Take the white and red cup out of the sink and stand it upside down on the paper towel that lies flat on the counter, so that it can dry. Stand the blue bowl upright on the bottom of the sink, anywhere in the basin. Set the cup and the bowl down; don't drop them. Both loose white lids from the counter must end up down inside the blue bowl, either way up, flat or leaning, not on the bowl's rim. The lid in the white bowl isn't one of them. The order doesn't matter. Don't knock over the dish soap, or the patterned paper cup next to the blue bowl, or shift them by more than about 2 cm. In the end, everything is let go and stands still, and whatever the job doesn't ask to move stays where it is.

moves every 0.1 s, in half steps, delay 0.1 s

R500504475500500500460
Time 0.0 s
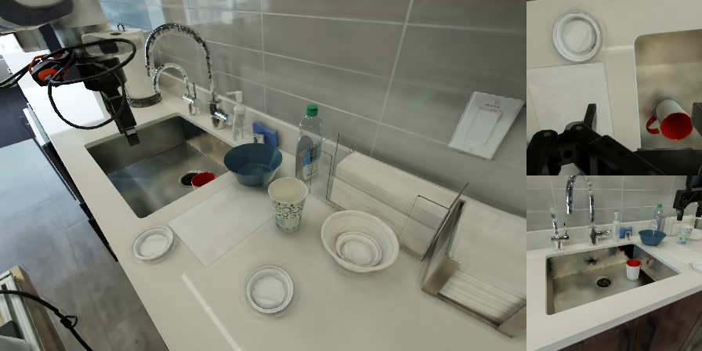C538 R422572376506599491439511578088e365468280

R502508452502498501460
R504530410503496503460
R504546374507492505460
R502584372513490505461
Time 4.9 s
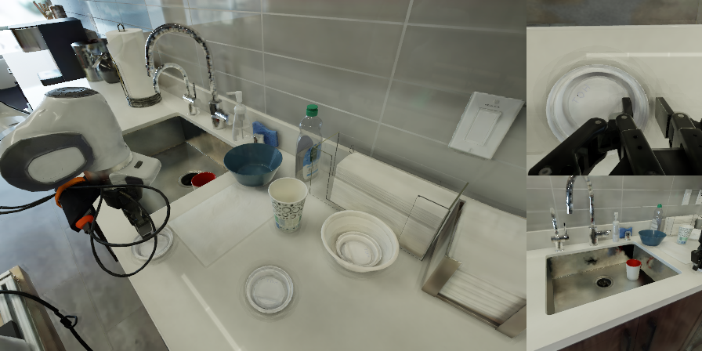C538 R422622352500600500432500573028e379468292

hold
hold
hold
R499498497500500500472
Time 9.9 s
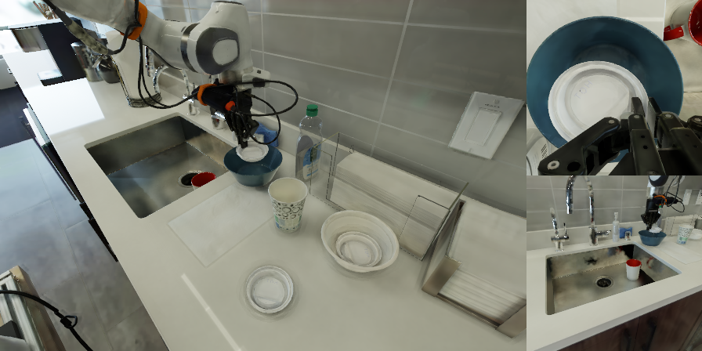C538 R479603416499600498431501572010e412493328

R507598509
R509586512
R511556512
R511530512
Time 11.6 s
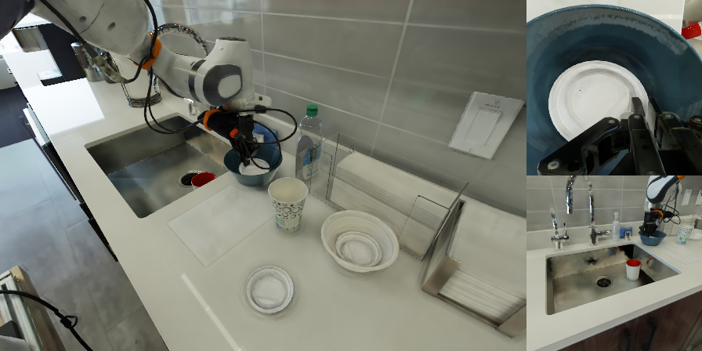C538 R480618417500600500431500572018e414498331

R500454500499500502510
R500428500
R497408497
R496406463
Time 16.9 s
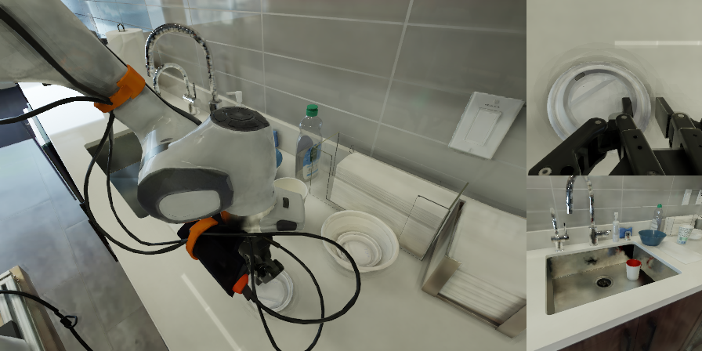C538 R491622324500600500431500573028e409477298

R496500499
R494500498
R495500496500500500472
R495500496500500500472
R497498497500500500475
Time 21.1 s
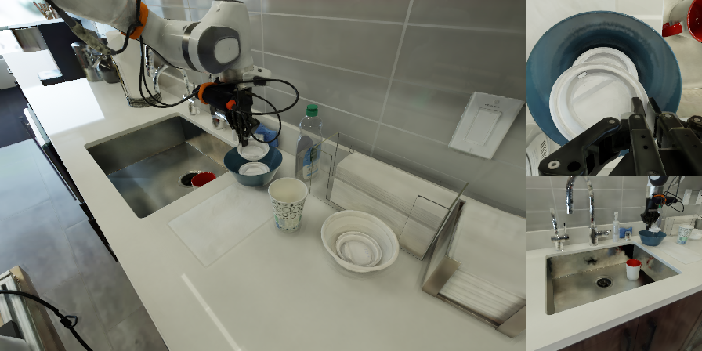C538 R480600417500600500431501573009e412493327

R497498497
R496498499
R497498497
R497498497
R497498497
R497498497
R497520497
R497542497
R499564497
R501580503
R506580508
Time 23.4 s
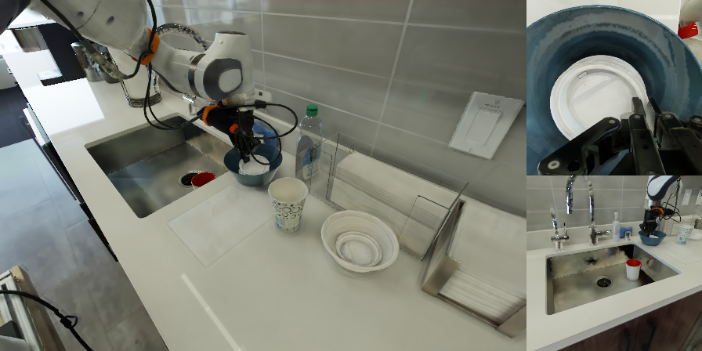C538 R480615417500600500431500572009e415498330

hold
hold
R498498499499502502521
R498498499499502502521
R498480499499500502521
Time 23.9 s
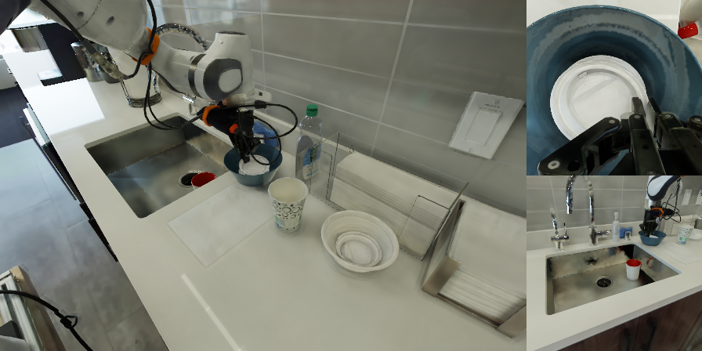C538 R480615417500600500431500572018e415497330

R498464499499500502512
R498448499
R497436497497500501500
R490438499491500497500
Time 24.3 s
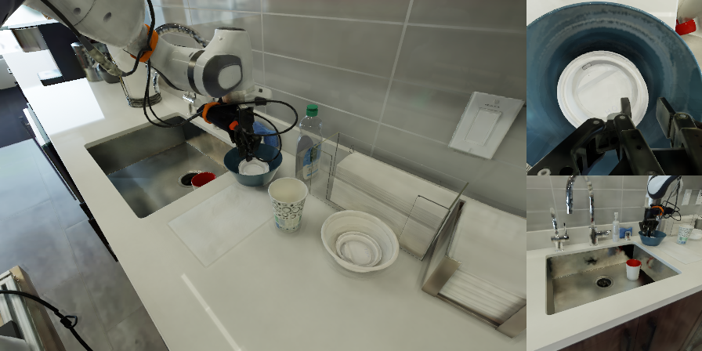C538 R481611417501600501431501573030e414496329

R484446503484500490500
R477458511476500483500
R471466515468500476500
R469476521464502470500
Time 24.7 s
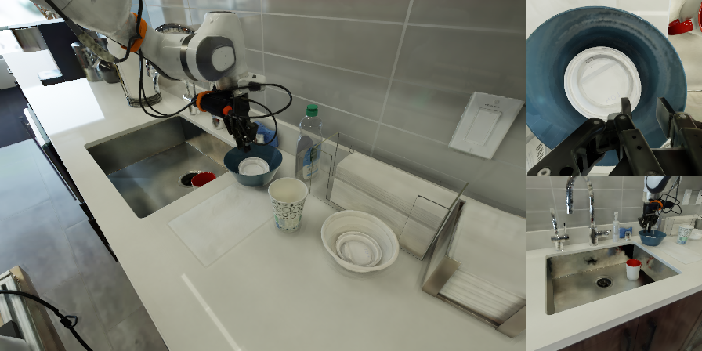C538 R478605419510599492431512572030e410495331

R472482526459502467500
R477494530464502470500
R482506532470502477500
R493520527480502485500
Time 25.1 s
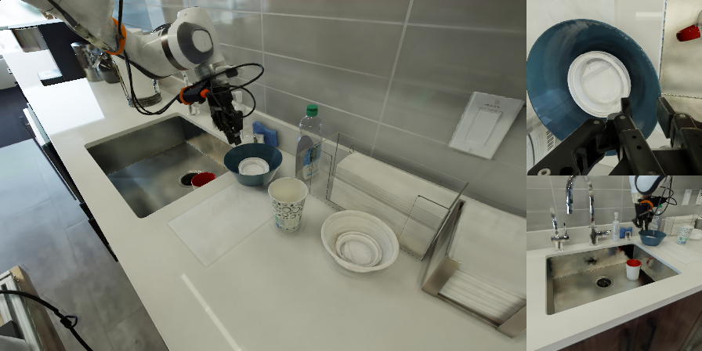C538 R472602423526594476435535567030e404497338

R500528519487504493500
R508536507492504497500
R516542497494502500500
R518548491
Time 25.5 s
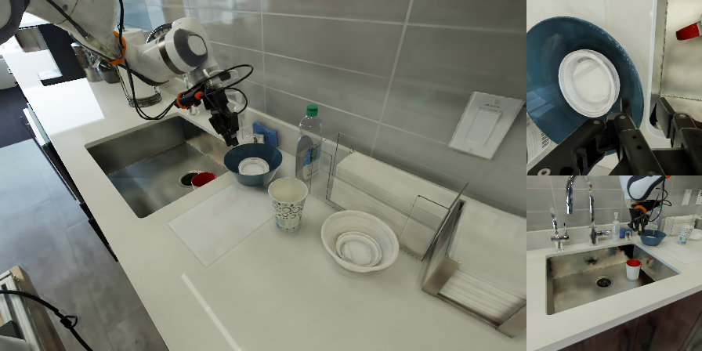C538 R471607425528592472437540566030e403502342

R517554493
R513540498
R509526503
R507512505
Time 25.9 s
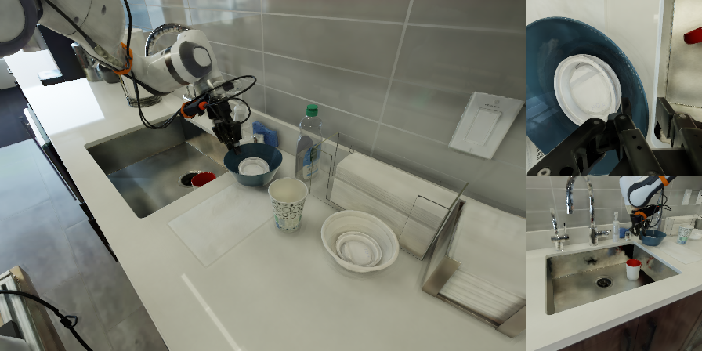C538 R472613423529591470437541566030e404504344

R506504506
R506502506
R506502506
R504502506
R503504503
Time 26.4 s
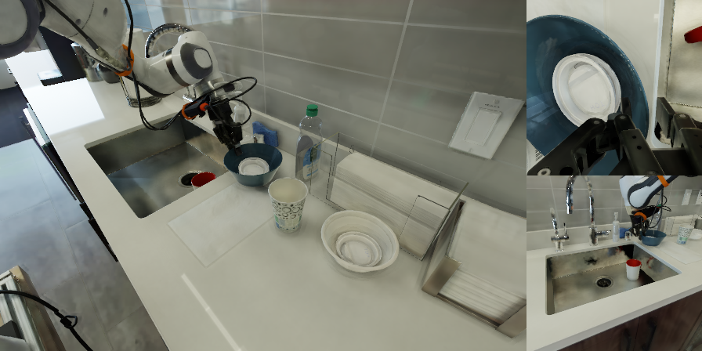C538 R473613423529591470437541566030e404505344

R501504503
R499504502
hold
hold
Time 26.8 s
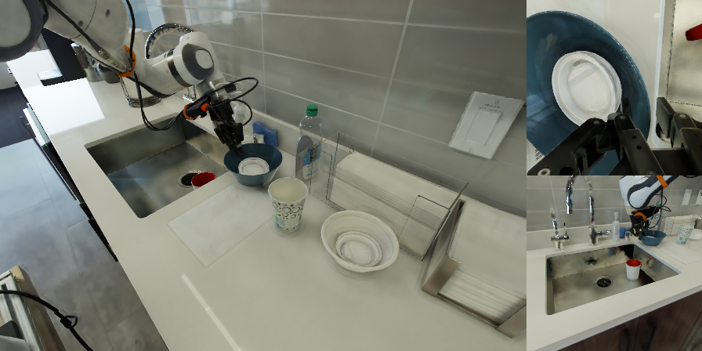C538 R474614424529591470438541566030e405506344

hold
hold
hold
hold
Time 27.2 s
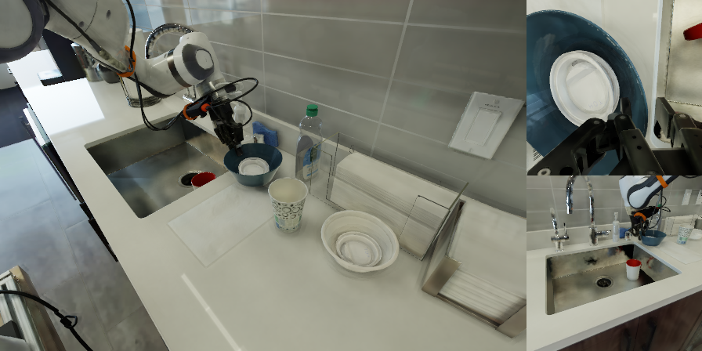C538 R473614424528591471437541566030e405506344

hold
R499498497500500500470
R499498497500500500470
R499498497500500500473
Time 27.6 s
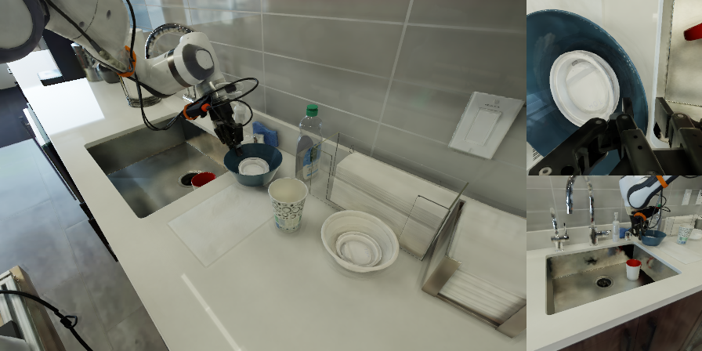C538 R473614424528591471437541566018e405506344

R499498497500500500483
R499498497500500500491
hold
R496474499
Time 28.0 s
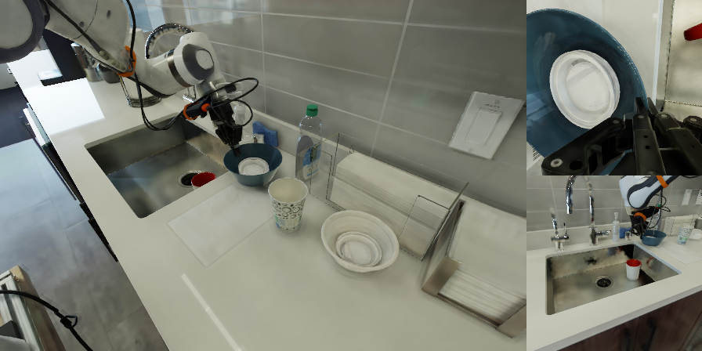C538 R473614424528591471437541566004e404505344

R494450500
R459434507
R426426512
R383440519
R357460522
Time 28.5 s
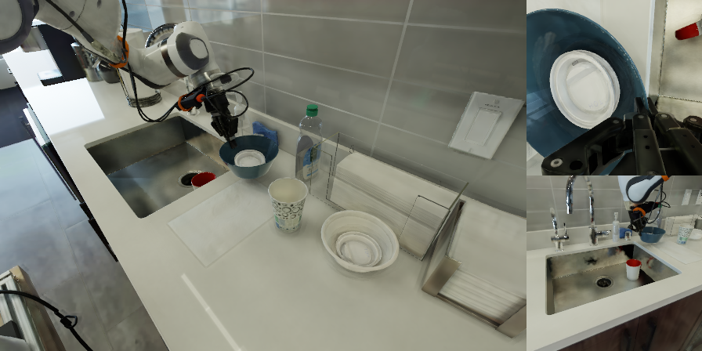C538 R467605428529592472436540565004e401502343

R340486521496506499497
R337502517496506499497
R342516517498508499497
R346522516498508499497
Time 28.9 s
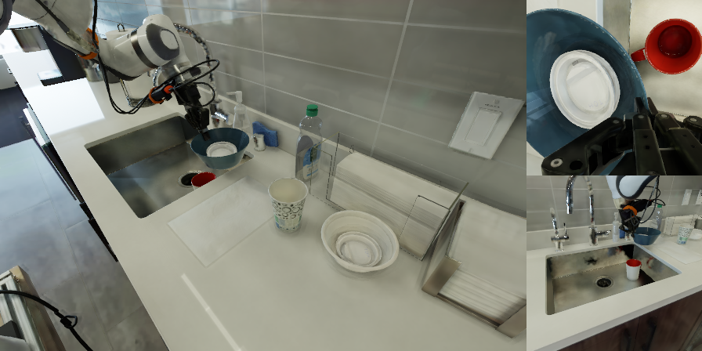C538 R443605434529591472435540564004e394500344

R352530516498508499497
R354538517498508499497
R357552520497508501497
R361564523497508501497
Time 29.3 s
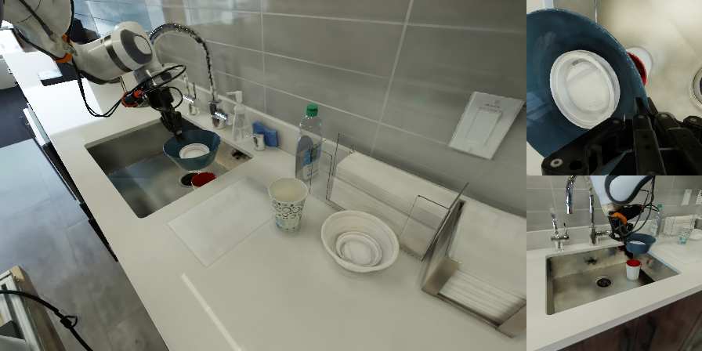C538 R420609439529591472435540564004e387501347

R366576525497508501497
R372584532498508499497
R381598537500508500497
R389610540500510500497
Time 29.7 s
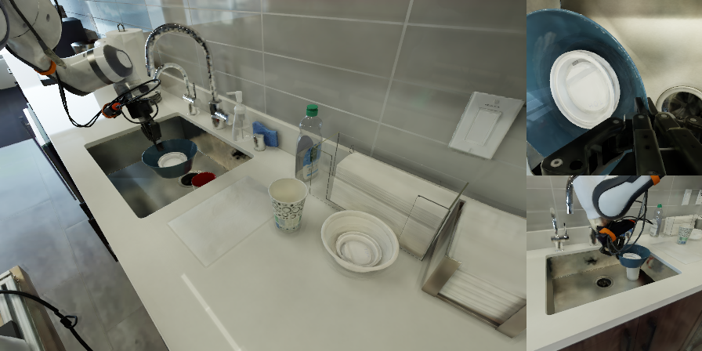C538 R400621442529591471435541564004e381508352

R409628536500510500497
R426642536502508501497
R453638530502508501497
R474628525502508501497
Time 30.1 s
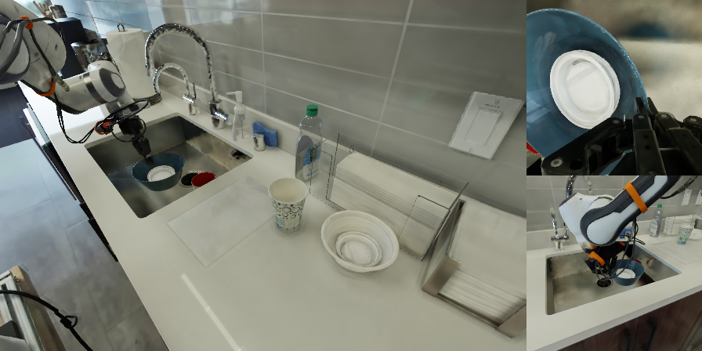C538 R387639444529591470435542564004e377519358

R490602522503508499497
R497582520504506499497
R500558519505506498497
R500542517505506498497
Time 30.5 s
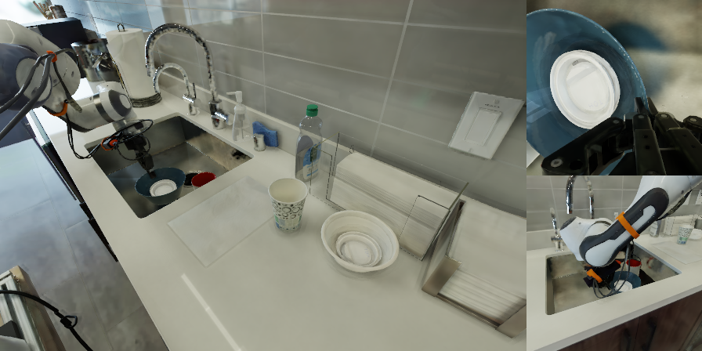C538 R386653445527591469435541564004e376530362

R504526514504506495497
R502516511504504495497
R502510511504504495497
R503506510504504495497
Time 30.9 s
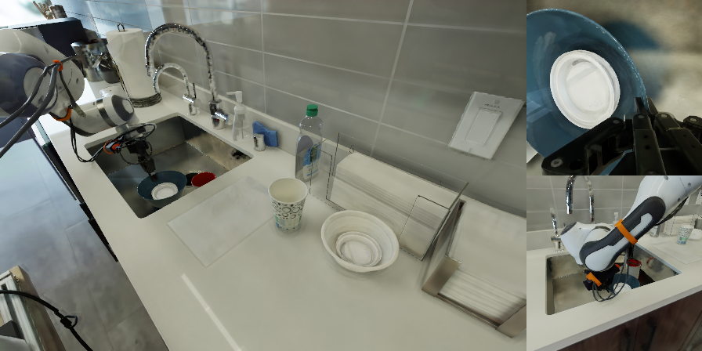C538 R386655446527591469435541564004e376533363

R501506509504504495497
R502508507504504495497
R501508504
R499508504
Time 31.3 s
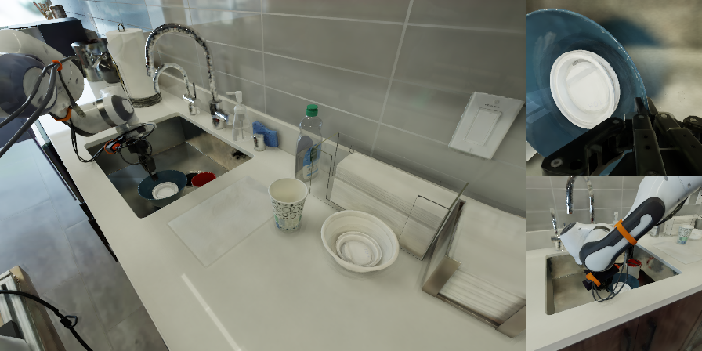C538 R386655447528591470437541566004e375533363

R497504501
hold
hold
hold
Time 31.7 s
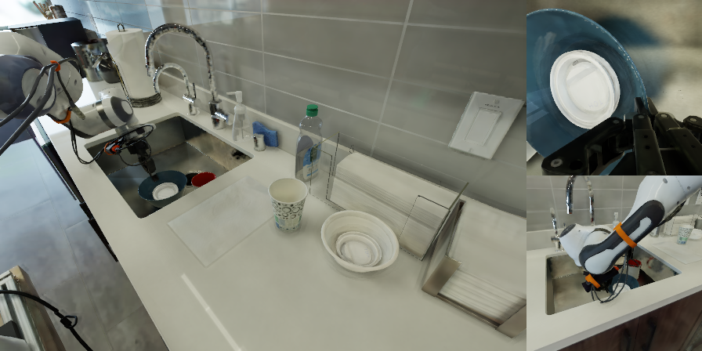C538 R386656447529591471438541566004e374534363

hold
hold
hold
R501498498499500502527
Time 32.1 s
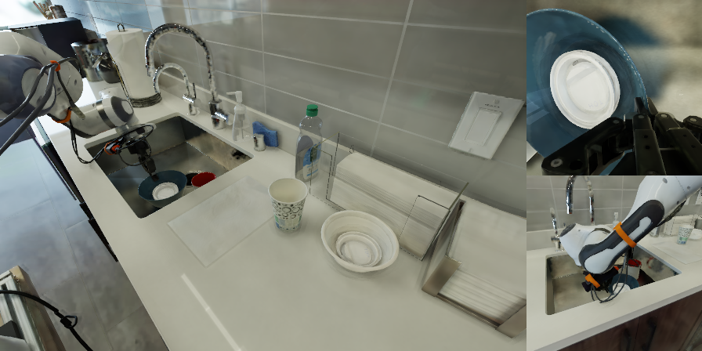C538 R386656447529591471438541567004e374534363

R501498498499500502527
R494478504499500502525
R488458511497500501516
R484432516499502502507
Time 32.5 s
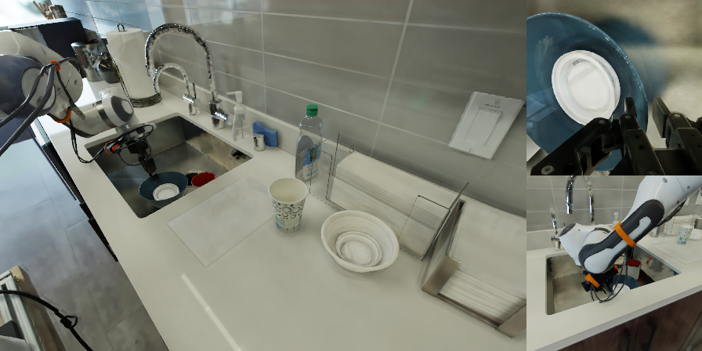C538 R386655448528592472438540567030e374533363

R478410515499504502500
R495394502501512503500
R515384488502518505500
R554390468506532506500
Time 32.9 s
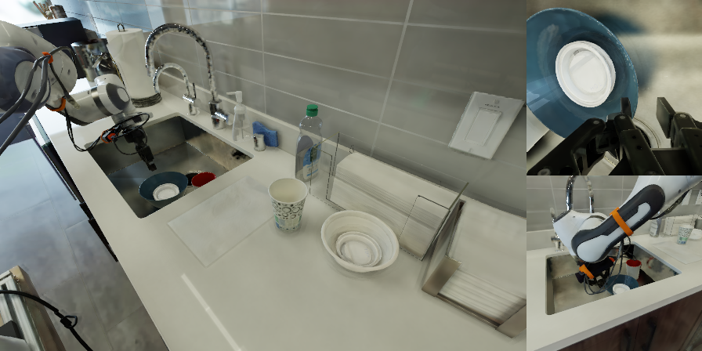C538 R384643453526593474440537571030e375528361

R584400449510540508500
R617418433514550509500
R633432428519558511500
R642452427522562510500
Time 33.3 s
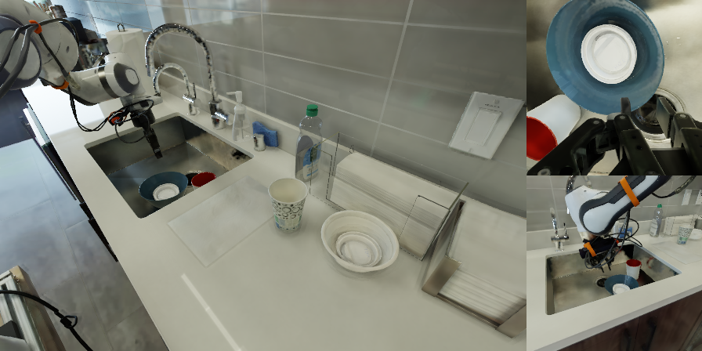C538 R401630450516596477457528586030e383516356

R642464427524562510500
R636482433524558510500
R631494440522554510500
R613512450516544508500
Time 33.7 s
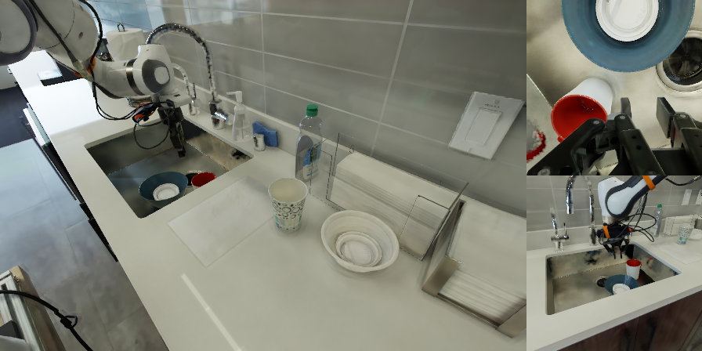C538 R426626444504599486485514598030e394507349

R597526460514536507500
R559542472509526503500
R530554481508518503500
R504544489504510501500
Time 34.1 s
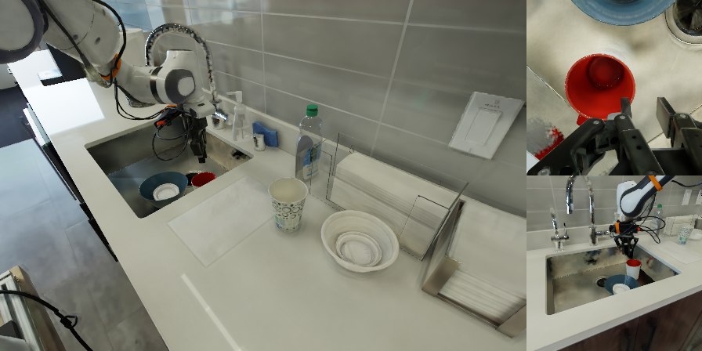C538 R441630439500600492501508600030e401507346

R491530495
R488514498
R490504499
R490502499
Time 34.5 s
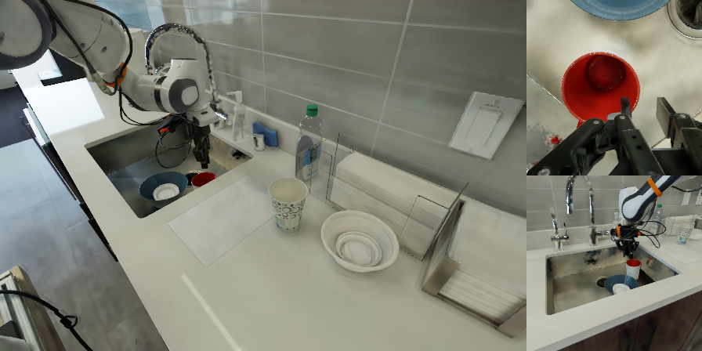C538 R441634438500600493502507600030e402508347

R490502499
R491502497
R491502497
R492500497
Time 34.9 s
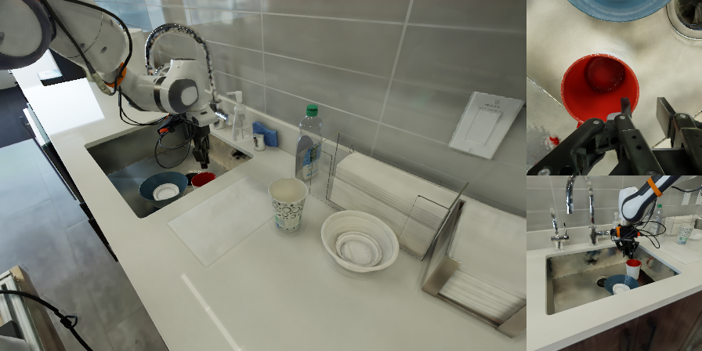C538 R440634438500600493503507600030e402508347

R494498498
R497496497
R499496497
R501496498
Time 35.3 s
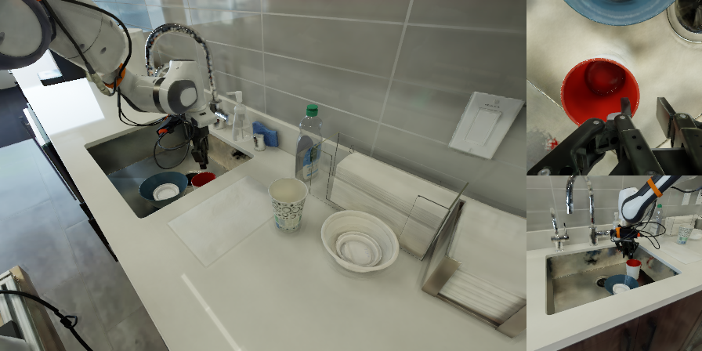C538 R440635438500600493503507600030e402508347

R501496498
R501496498
hold
hold
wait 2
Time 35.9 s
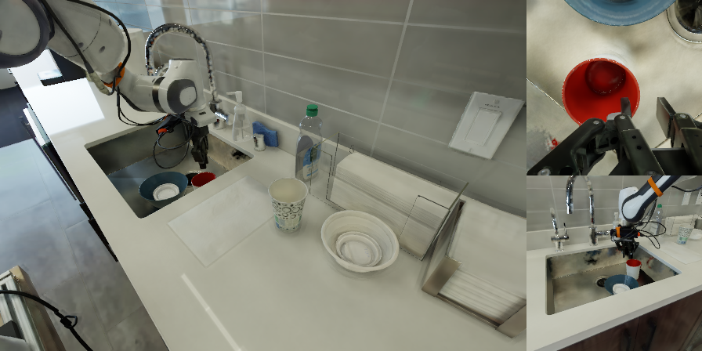C538 R440634438500600493503507600030e402508347

hold
R502520501
R502538501
R502552501
R503564503
R505568504
R506566506
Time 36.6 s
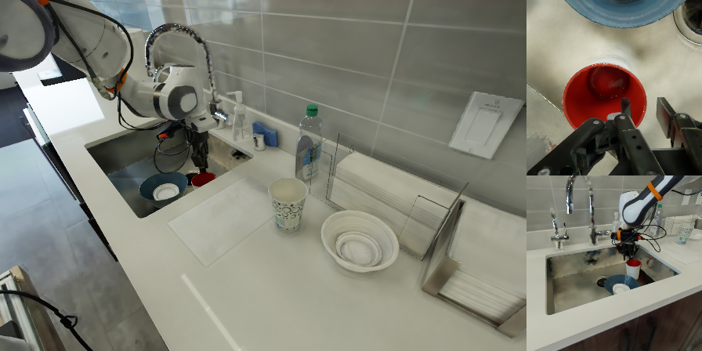C538 R439640436499600493503507600030e402510348

R507548509
R509532512
R511518512
R510512514
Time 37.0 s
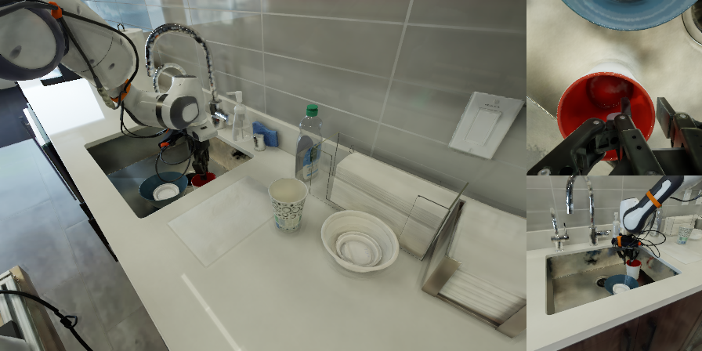C538 R439645436499600493503507600030e403512349

R510510514
R510510514
R511510512
R507510509
R506510506
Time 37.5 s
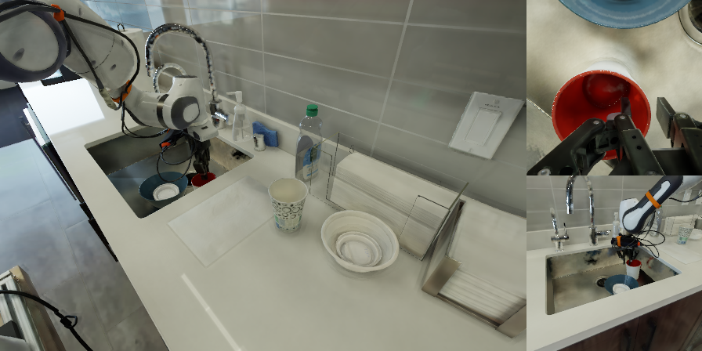C538 R439646437499600493503507600030e403513349

R505506504
R504500501
R501498498
R499496496
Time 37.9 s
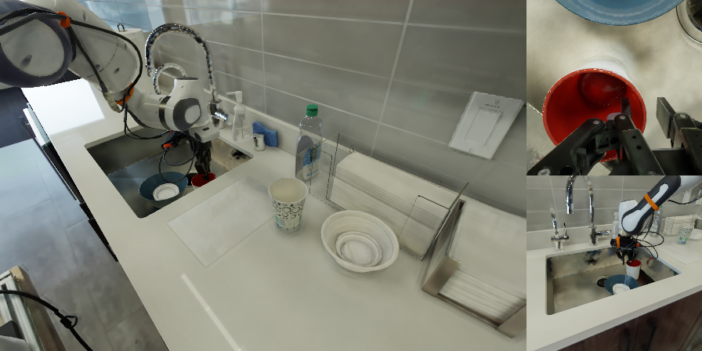C538 R440647438499600493503507600030e404515350

R499496496
R499496496
R499496496
R499496496
R499496496
R499496496
R499496496498500499470
R499496496498500499470
R499496496498500499472
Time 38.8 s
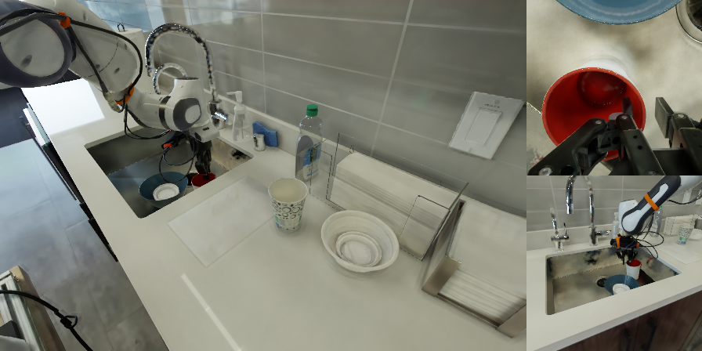C538 R440647438500600493503507600018e404515350

R498496495498500499482
R497496497498500499491
R498498499500500500494
R496474499500500500494
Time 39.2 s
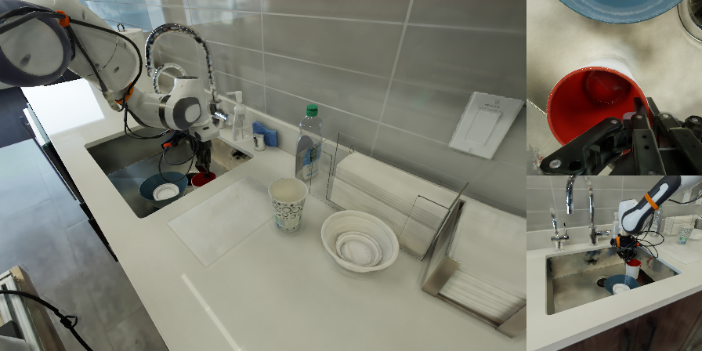C538 R440646438500600493503507600006e403514350

R498448499500500500494
R492404499500504500494
R487366500500508500494
R478340497499514502494
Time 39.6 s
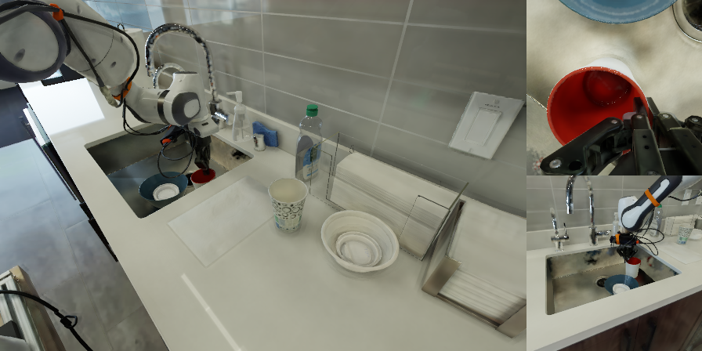C538 R440639439500600493504507600006e402510348

R472328490499518502494
R473332469501522503494
R476340453501524504494
R495362422501526504494
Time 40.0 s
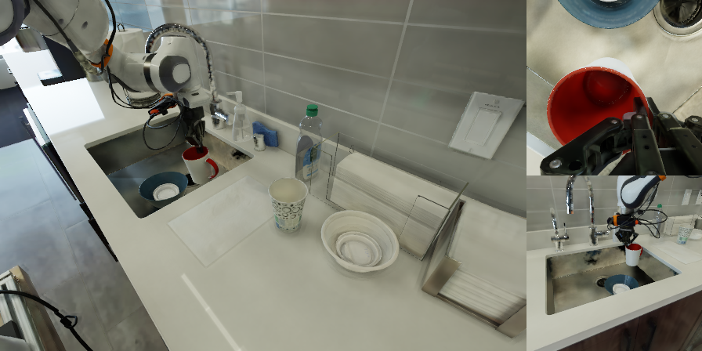C538 R438614438501600492514507599006e398498341

R512378400501526504494
R530402379502524505494
R538420367502522505494
R547440360504520506494
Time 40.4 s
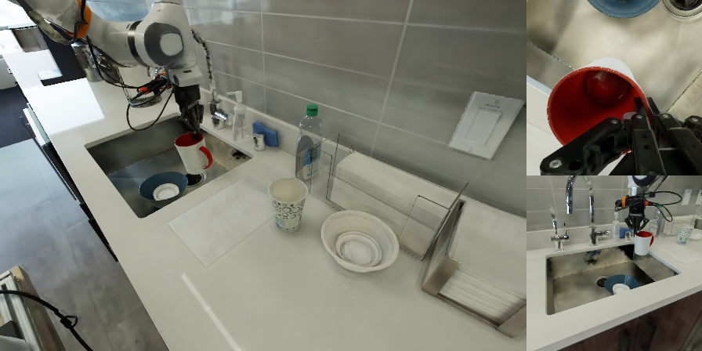C538 R444599424500600491526508596006e395487329

R549452358504516506494
R550470363504512506494
R549482371507508505494
R541508396509504503494
